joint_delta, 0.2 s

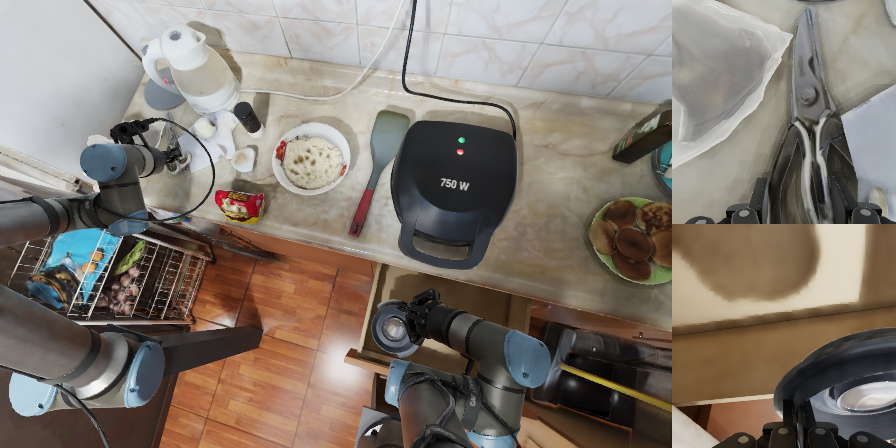R joints -89 -109 -155 3 128 104, 313 -309 -11, 10 60 -79, -99 17 0, 5. L joints -72 -114 -131 2 98 -13, 556 424 18, 42 27 -87, 54 -84 0, 44. Camera 294 -250 814, 22 18 -96, 25 -96 -13

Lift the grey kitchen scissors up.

R495452502543502494495 L517508491504481537460
